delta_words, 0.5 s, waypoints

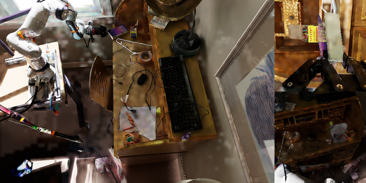R -270 1304 1276, 100 3 -8, -3 100 1, 28. Camera 1320, -1 90 44, 100 1 0

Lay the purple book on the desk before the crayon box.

R left 10 up 1 near 2 tipaway 0 open 26
